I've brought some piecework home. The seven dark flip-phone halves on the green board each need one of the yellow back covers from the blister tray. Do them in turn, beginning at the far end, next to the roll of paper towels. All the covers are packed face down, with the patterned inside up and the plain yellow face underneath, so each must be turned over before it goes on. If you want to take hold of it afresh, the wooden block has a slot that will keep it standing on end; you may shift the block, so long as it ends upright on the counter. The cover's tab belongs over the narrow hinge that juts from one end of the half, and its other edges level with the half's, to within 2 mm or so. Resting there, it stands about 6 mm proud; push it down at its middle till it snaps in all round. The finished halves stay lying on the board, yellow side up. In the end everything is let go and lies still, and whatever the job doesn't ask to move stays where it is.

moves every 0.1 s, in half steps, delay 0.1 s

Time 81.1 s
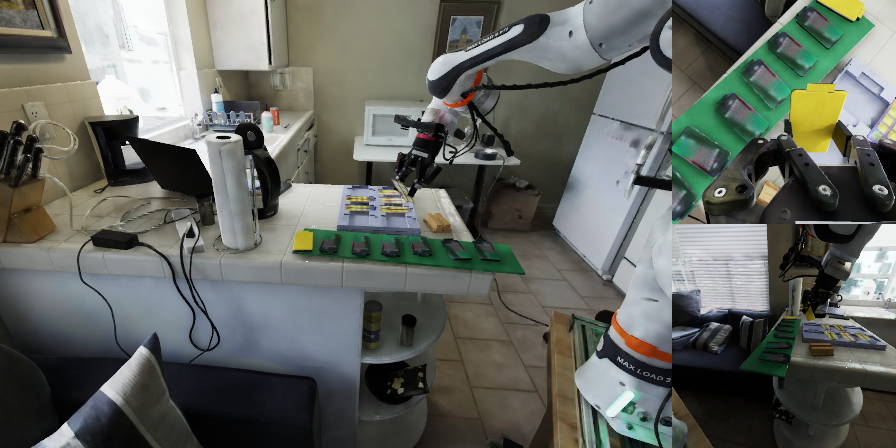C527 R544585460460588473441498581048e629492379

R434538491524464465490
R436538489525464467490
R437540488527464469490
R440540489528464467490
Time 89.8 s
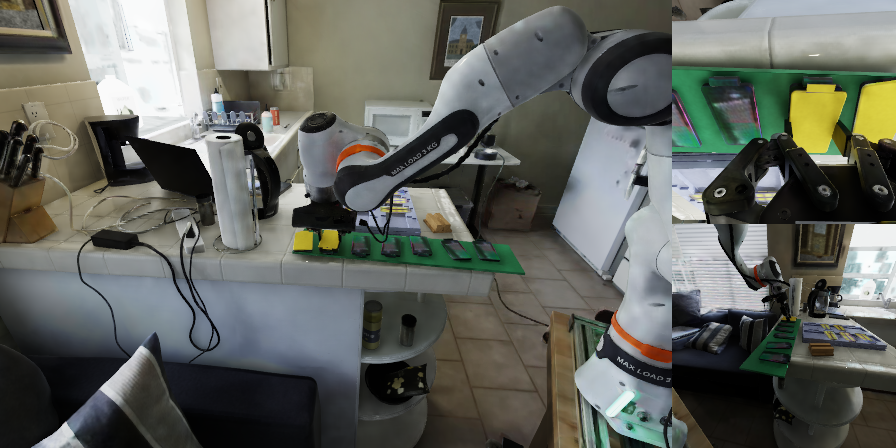C527 R496609440506592538401500515048e595505374

R504500499498500501515
R503500500498500501515
R502498499498500501508
hold
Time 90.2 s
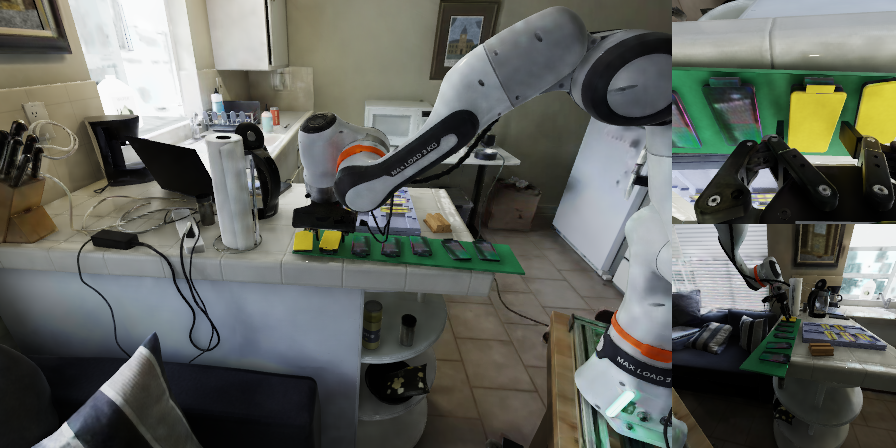C527 R497610440506593537401500515063e595505374

hold
hold
hold
hold
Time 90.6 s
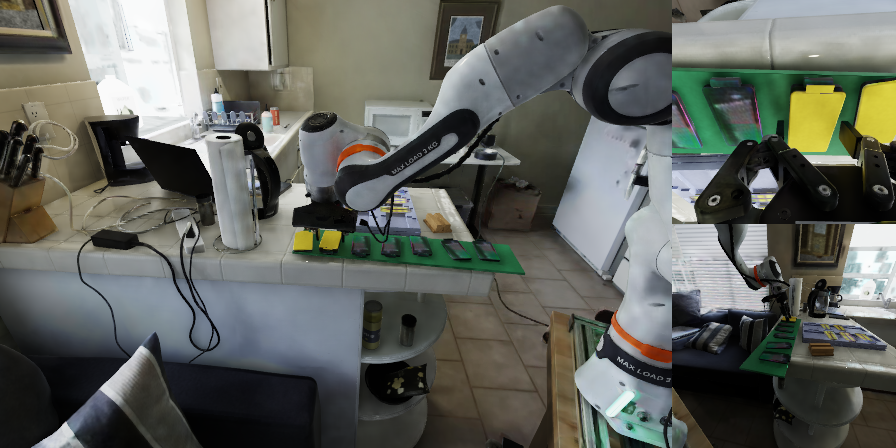C527 R497609440506593537401500515063e596505374

hold
hold
R500496500496498501500
R500490500493498500500
R500486500493498500500
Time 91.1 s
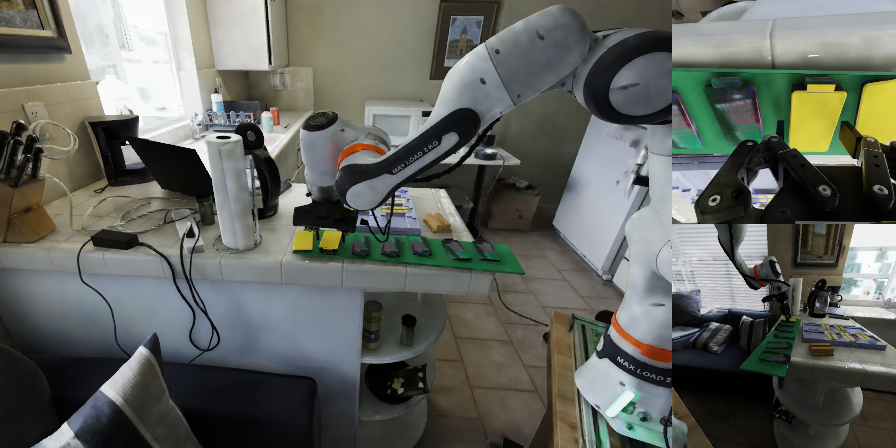C527 R497609440505593536401500516063e596505374

R497482500481498501500
R496480495472496503500
R496482498474496501500
R494480502470496499500
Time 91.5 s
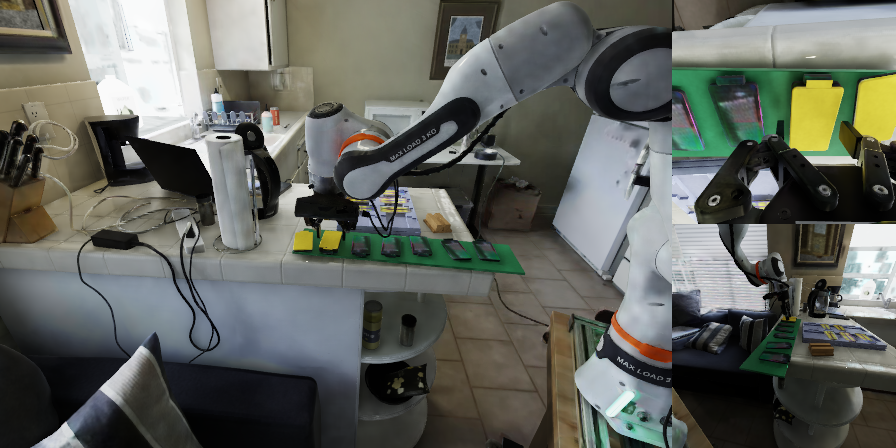C527 R497608440503596529401498516063e597504375

R492482499466496500500
R489486495460496502460
R486492498457496502460
R486500501470496499460
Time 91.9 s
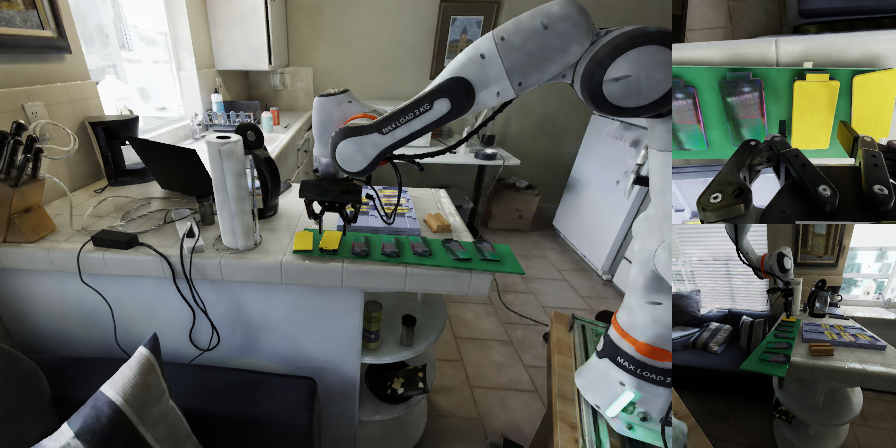C527 R498605440500599513401498516059e599504378

R482508503483496497460
R482518498492496496461
R481522494494496495471
R484524494496496495481
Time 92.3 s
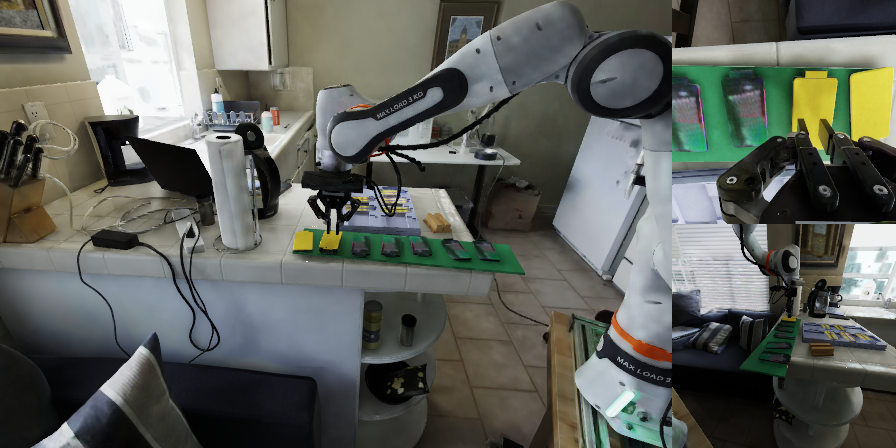C527 R498604440498600502401498516020e599505381

R486524501496496495490
R487518502
R485520503
R485520503
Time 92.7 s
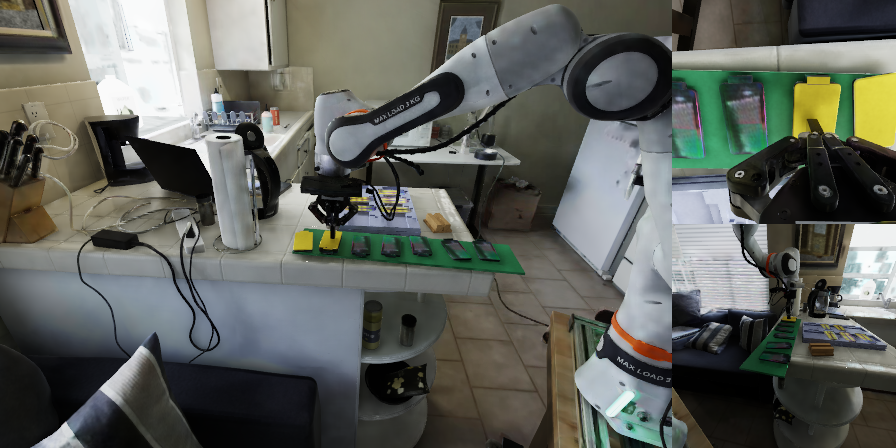C527 R498607439499600500401499516000e598506382

R485524503
R485526503
R485526503
R487528502498498497500
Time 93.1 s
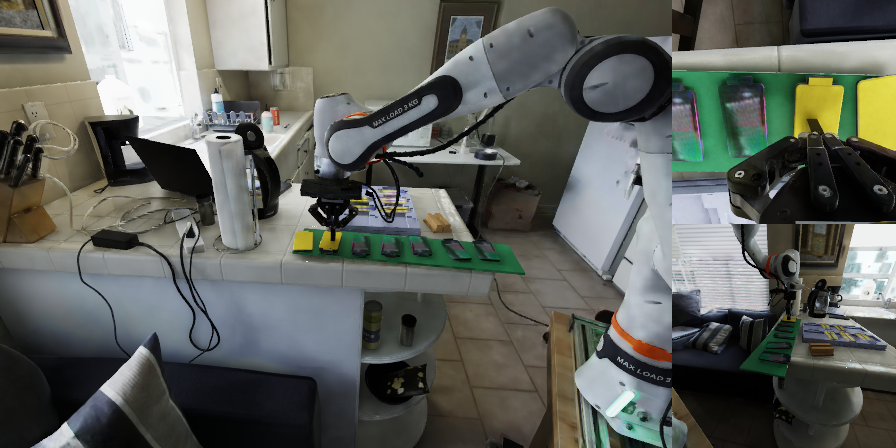C527 R498608439500600500401500516000e597506382

R488532501
R491532501
R491534501496498495500
R493540500496498495500
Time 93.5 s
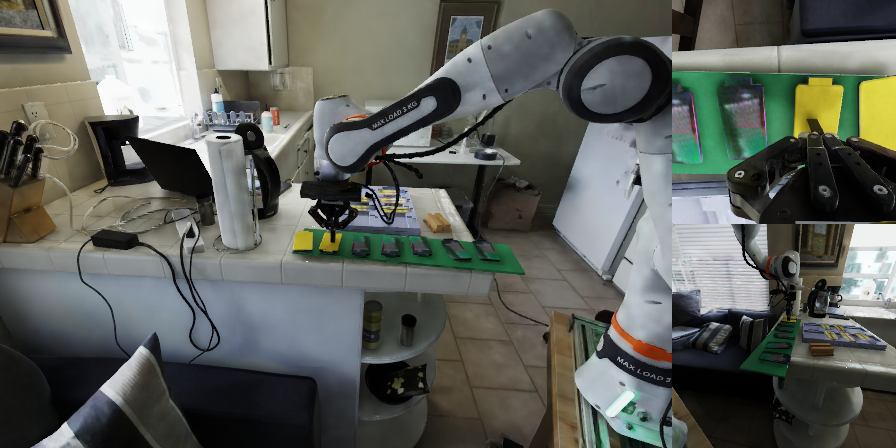C527 R498609439500600500401500516000e597507382

R493542500496498495500
R494548499495498494500
R496554498495498494500
R496556498495498494500
R498562497496498491500
R500568497496498491500
R500570497496498491500
R500500500500500500500
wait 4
R502488499500502500500
R502472499500506500500
R502454503497520500540
R505440506494532499540
R516442526492544499540
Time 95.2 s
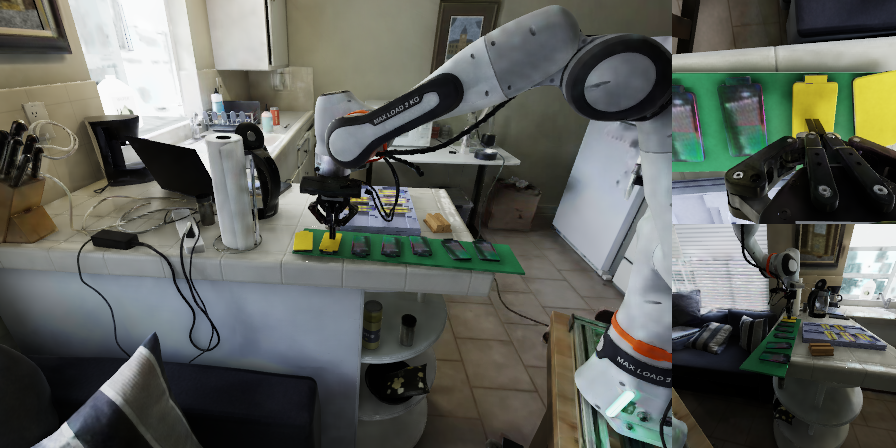C527 R498606439499600500402499520008e598506382

R521448546492550499540
R527464565490554500540
R530478572490556500532
R529490575488556501523
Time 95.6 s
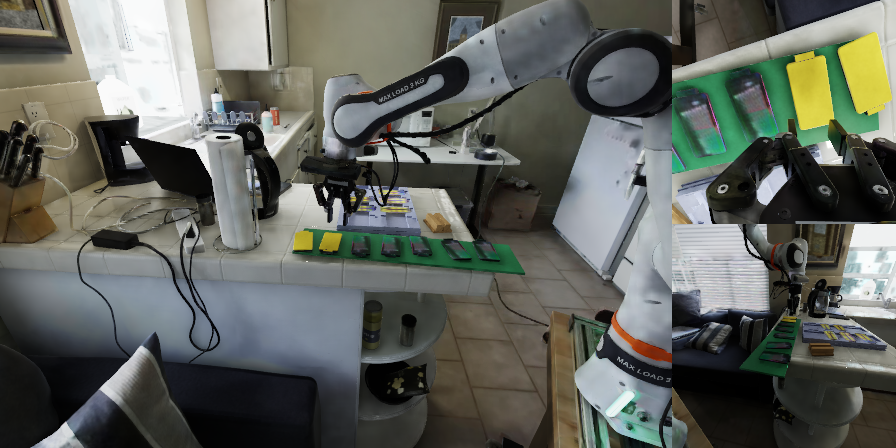C527 R501599445496600497408498539041e600504383

R528496573488556501514
R524500571487556502505
R520502572488556504500
R518506573486554505500
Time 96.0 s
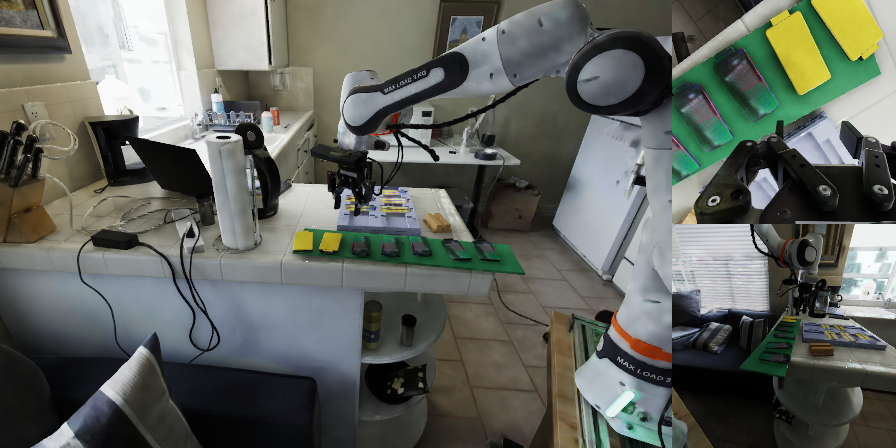C527 R508598457491599493425498566064e603504386

R515508576486554508500
R513508577488554511500
R513508579489554513500
R512510578489552515500
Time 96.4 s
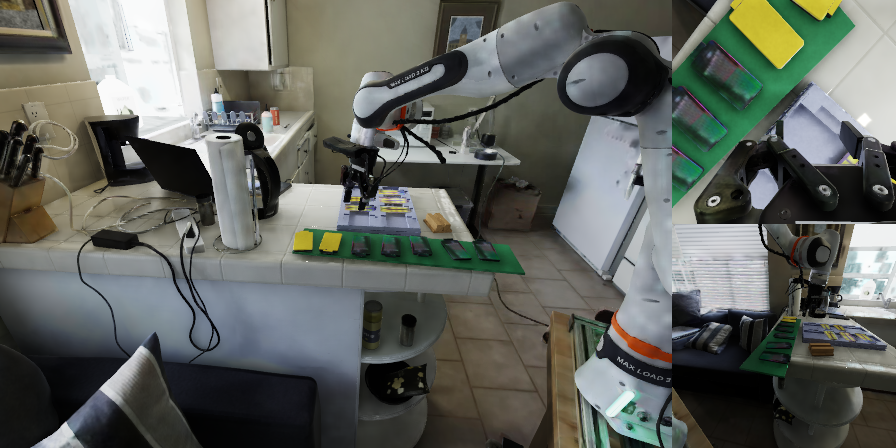C527 R513598468482598489445499584064e604505390

R512510575490552517500
R514514571490552520500
R516516567491550521500
R518518563492548523500
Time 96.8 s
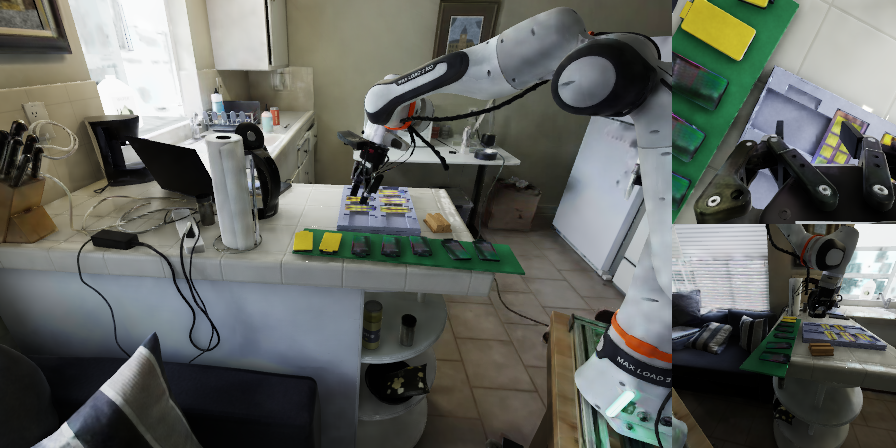C527 R516598480469595490468499595064e606506393

R515516556492544523500
R511514539493534517500
R508514529494530516500
R502514520497526517500
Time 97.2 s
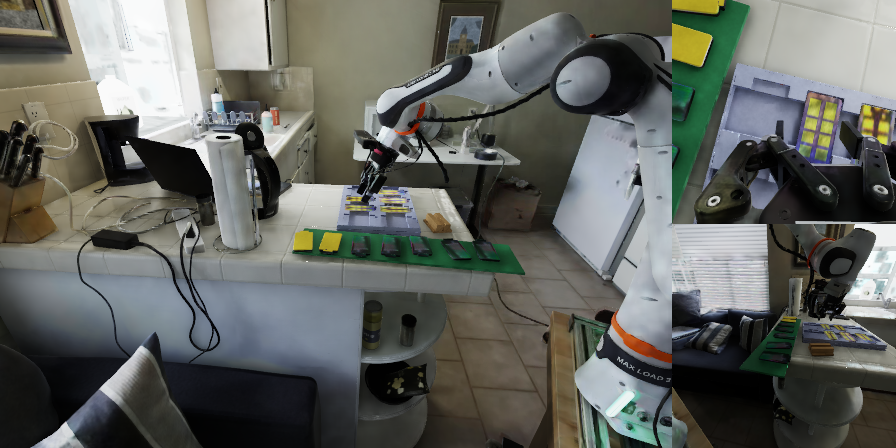C527 R520600489456590495489500599064e608506395

R501514514499522516500
R500512510498518514500
R500508503498512511500
R497508500500508510500
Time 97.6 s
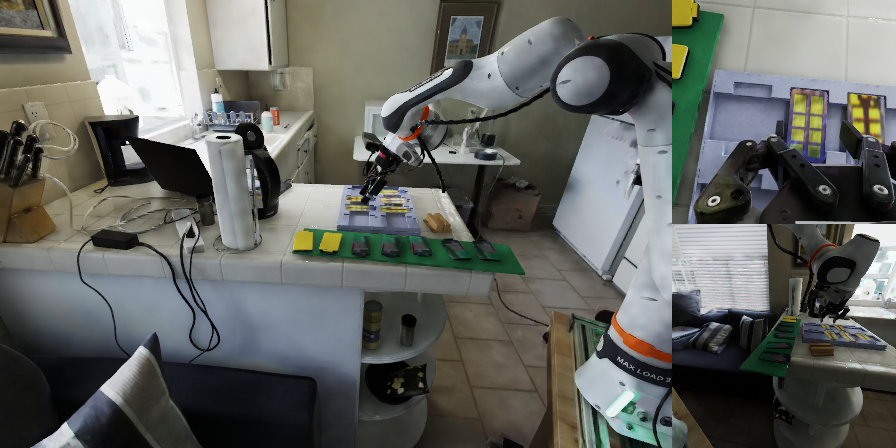C527 R521603493449586501502500600064e609506396

R495510496500508510500
R493512493501508512500
R493512490501508512500
R493508490500504507500
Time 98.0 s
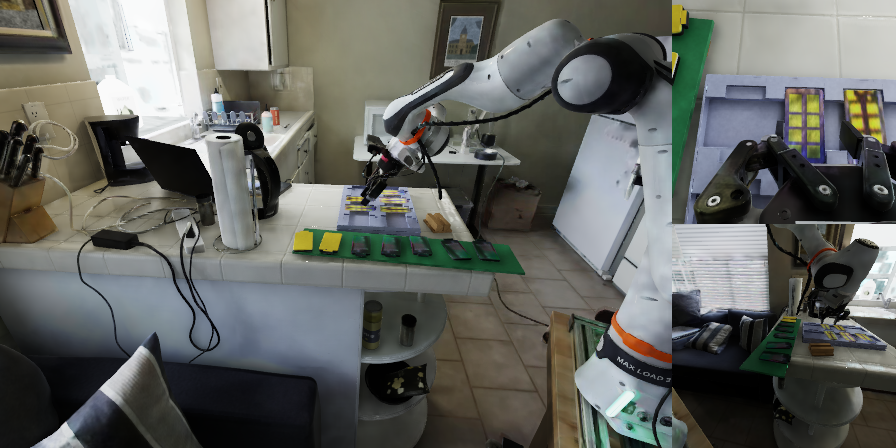C527 R521605493445584504508501600064e609505396

R494502492
R493496493
R493494493
R493494493
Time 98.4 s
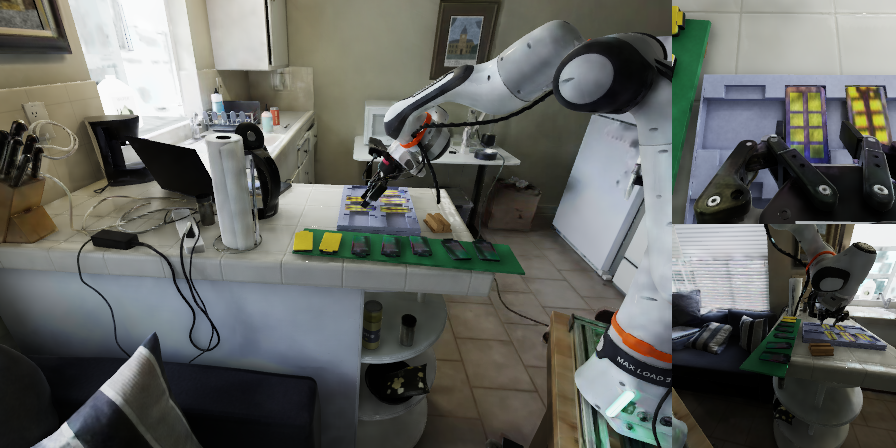C527 R521606493444583505510501600064e609505396

R493496493
R494496495
R496498498
hold
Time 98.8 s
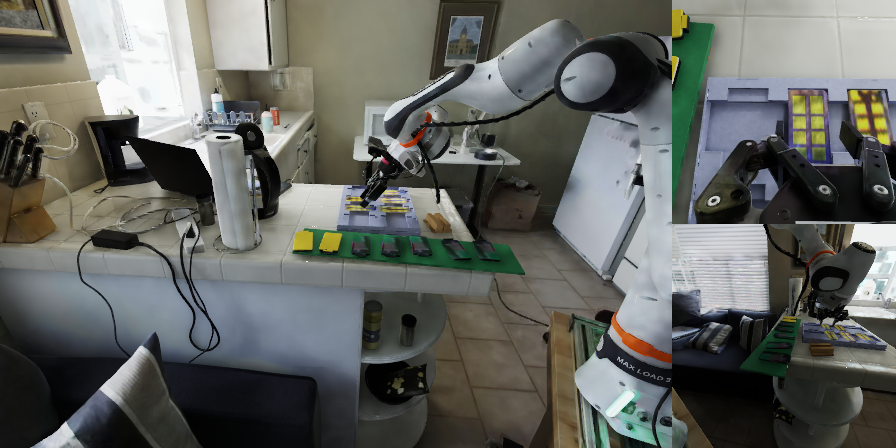C527 R520606492443582505509501600064e610505396

hold
hold
R498508501
R498516501
R498518501
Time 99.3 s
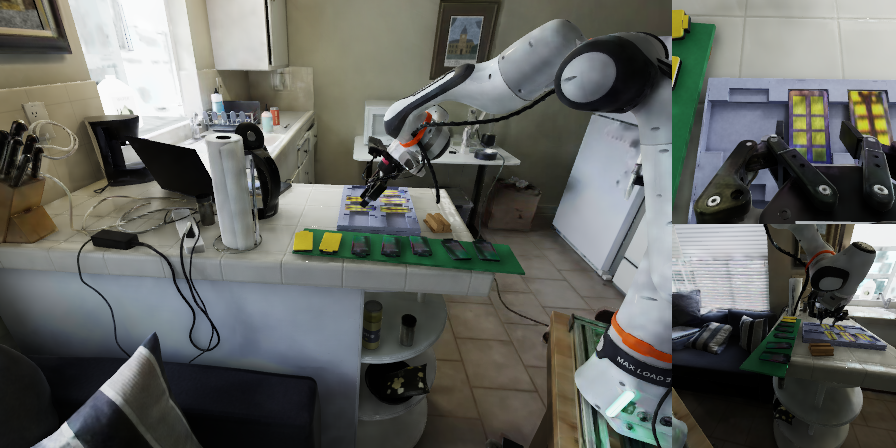C527 R520606492443582504509501600064e610505396

R497522502
R496526505
R495526506
R496526508
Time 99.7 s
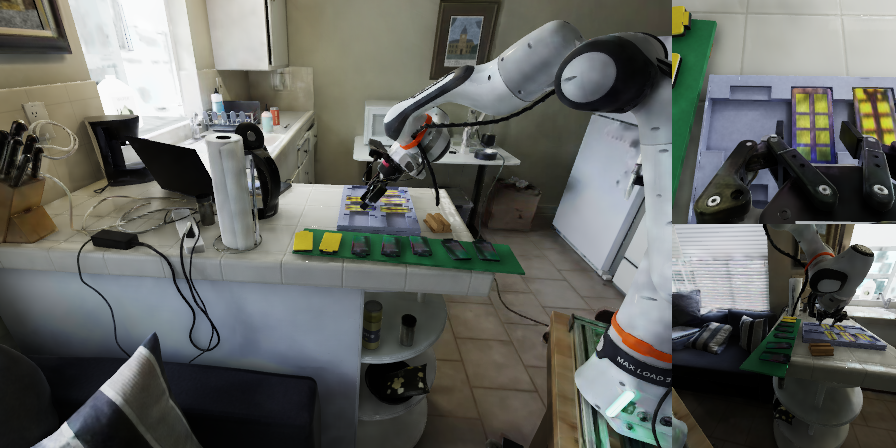C527 R520607491443582504509501600064e610505396

R496524508
R496520508
R494514509
R494512509
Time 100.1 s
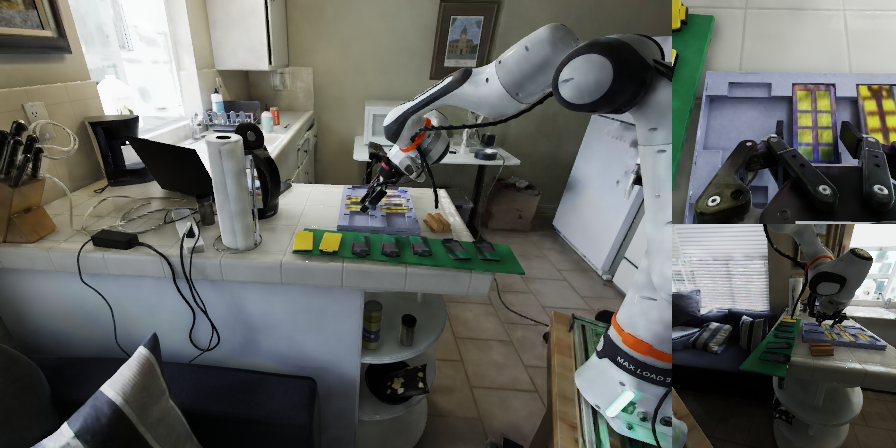C527 R520609491443582504509501600064e609506396

R494510509
R494510509
R494506509
R494502509
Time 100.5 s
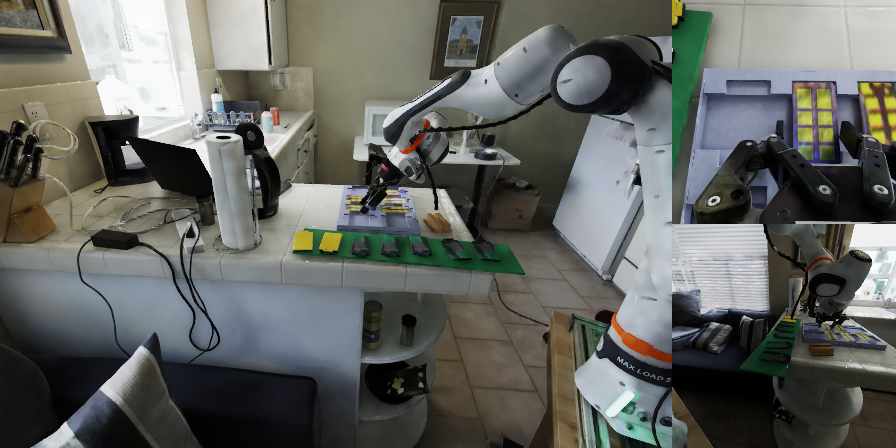C527 R520611491443582504509501600064e609506397

R493498507
R496498505
R498498504
hold
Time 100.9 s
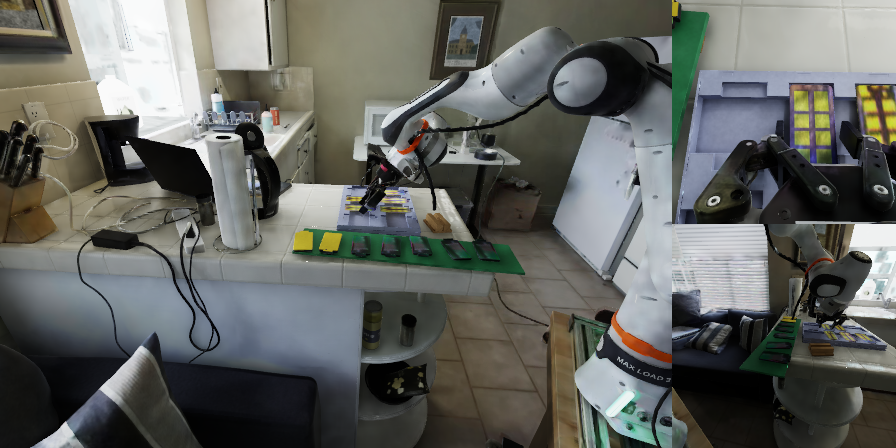C527 R520611492443582505509500600064e608507397

hold
hold
hold
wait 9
R500500497500500500460
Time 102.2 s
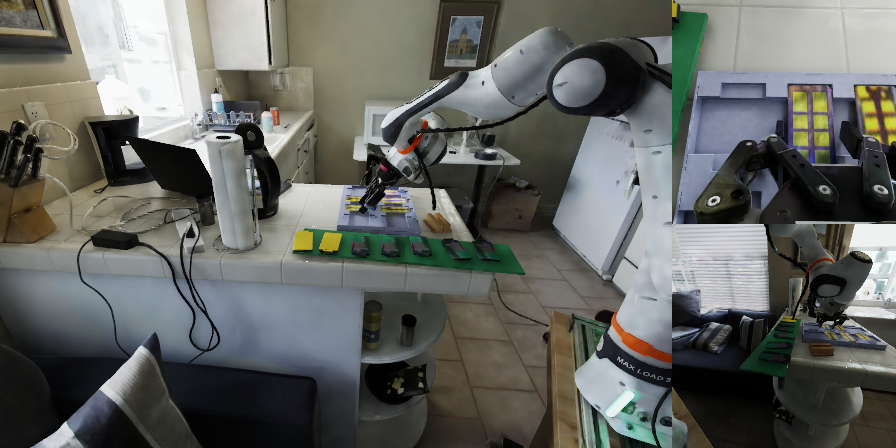C527 R519611493443582505509500600064e608507397

R502500499500500500460
R502500499500500500460
R502500499500500500460
R502500499500500500460
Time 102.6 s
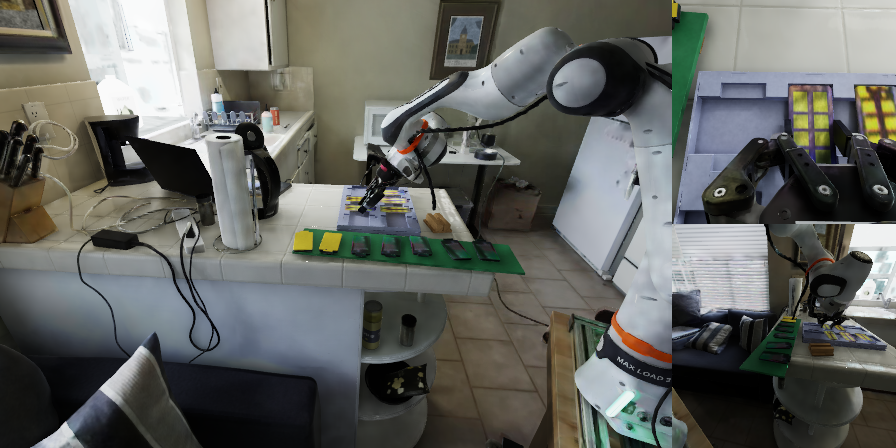C527 R519611493443582505509500600048e608507397

R502500499500500500460
R502500499500500500460
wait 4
R500480497
R500460497
R508432497
